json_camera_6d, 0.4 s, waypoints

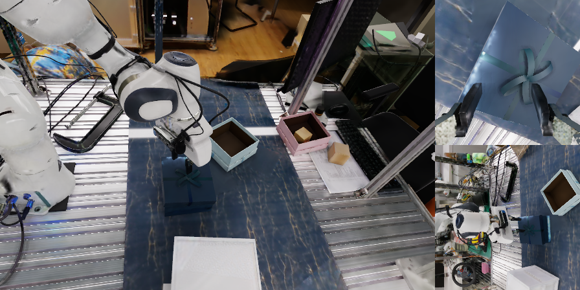R -103 52 790, -9 70 71, 67 57 -48, 59. Camera 773, 15 -65 -74
{"arm": {"position": [-0.103, 0.052, 0.790], "rotation": [0.738, -0.427, 0.522, 0.668, 0.570, -0.478], "gripper": 0.059}}

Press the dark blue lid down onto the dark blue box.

{"arm": {"position": [-0.091, 0.065, 0.792], "rotation": [0.732, -0.432, 0.526, 0.665, 0.619, -0.417], "gripper": 0.060}}
